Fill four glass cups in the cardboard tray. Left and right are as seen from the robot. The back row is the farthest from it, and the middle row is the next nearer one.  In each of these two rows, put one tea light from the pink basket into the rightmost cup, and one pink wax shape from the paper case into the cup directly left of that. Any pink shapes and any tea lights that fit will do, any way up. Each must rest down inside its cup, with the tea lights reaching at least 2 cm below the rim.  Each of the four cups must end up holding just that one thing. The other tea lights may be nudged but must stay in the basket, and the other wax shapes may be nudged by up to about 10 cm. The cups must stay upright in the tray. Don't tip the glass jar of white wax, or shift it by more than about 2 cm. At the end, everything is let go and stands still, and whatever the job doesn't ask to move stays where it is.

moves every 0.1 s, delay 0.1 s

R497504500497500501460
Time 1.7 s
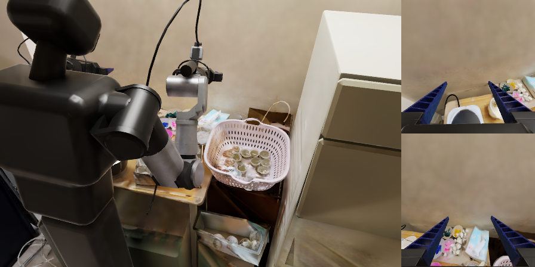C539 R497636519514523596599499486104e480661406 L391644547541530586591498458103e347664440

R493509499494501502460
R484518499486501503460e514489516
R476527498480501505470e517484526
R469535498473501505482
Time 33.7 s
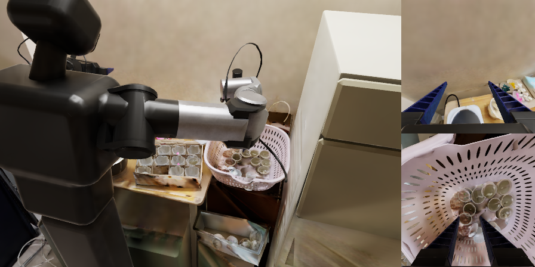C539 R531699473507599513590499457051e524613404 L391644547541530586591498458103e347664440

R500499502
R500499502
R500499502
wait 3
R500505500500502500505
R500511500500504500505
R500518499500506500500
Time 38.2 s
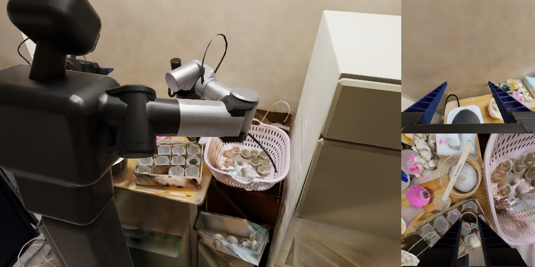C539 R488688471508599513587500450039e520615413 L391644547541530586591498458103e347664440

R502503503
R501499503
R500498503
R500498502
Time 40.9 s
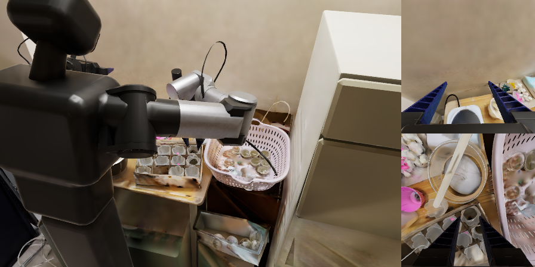C539 R488696472508599514586500450048e519617413 L391644547541530586591498458103e347664440

R500502498
R500501498
hold
hold
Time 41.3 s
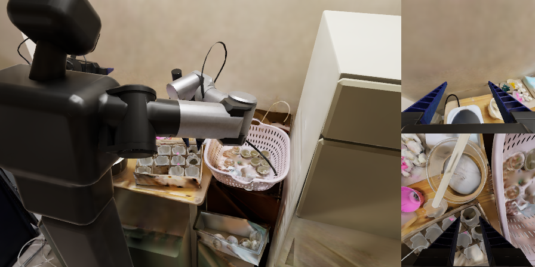C539 R488696472508599513586500450047e519617413 L391644547541530586591498458103e347664440

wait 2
R500495500
R500490500
R499476499
R498465498
R495459495498496501533
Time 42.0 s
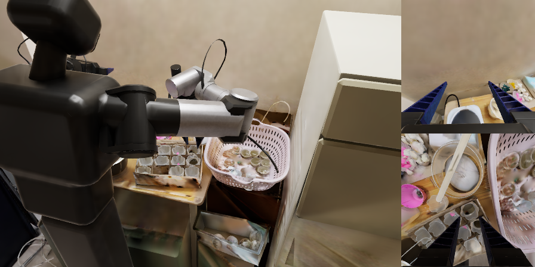C539 R487690471508599512586499450047e520615413 L391644547541530586591498458103e347664440

R492458490495491503533
R493465492496492503520
R494472493498494502500
R496482495498496501500e502481501
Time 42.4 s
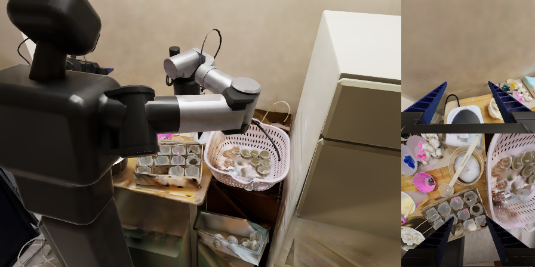C539 R484675466503600506591500459080e521607415 L391644547541530586591498458103e347664440

R498488498499498501500e502481501
R500495499
hold
hold
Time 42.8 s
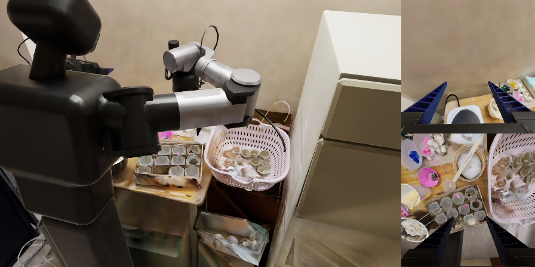C539 R483671465502600504592500462080e522602415 L391644547541530586591498458103e347664440

hold
hold
hold
hold
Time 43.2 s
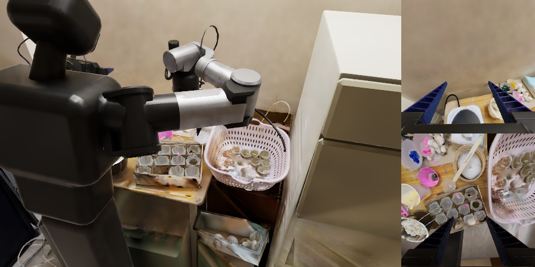C539 R483671465502600504592500461080e522602415 L391644547541530586591498458103e347664440

hold
hold
hold
hold
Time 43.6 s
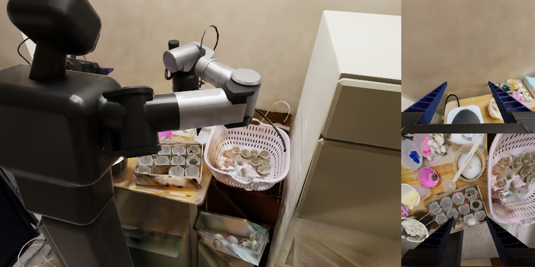C539 R483671465502600504592500462080e522602415 L391644547541530586591498458103e347664440

hold
hold
hold
hold
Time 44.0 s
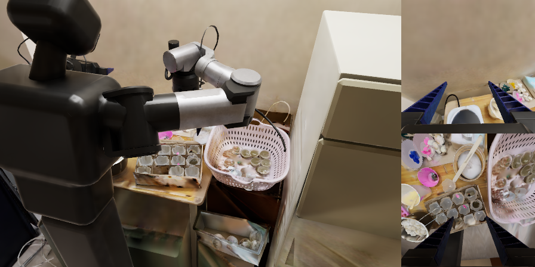C539 R483671465502600504592500461080e522602415 L391644547541530586591498458103e347664440

done
